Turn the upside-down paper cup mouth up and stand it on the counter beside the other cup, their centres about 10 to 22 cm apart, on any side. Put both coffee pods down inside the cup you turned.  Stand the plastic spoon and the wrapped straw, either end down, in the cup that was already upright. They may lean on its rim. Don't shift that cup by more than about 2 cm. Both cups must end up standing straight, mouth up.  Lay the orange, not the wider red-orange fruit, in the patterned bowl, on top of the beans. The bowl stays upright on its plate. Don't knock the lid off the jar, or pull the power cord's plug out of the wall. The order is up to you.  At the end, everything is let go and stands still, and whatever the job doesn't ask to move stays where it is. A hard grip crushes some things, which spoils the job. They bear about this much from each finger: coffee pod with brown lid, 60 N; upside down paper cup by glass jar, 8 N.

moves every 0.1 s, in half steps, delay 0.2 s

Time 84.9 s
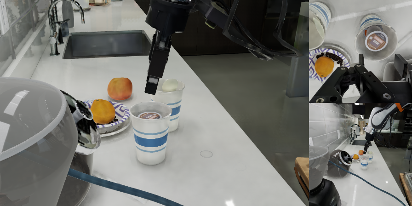C524 R495560402478598501496500400054e606446357

hold
hold
hold
hold
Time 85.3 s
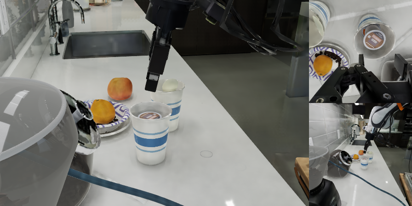C524 R495560402478598500497500400054e607446357

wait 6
R494506487498504499478
R491510475497508497478
R483516446491518494482
R475522421488526491492
R471522416487528489500
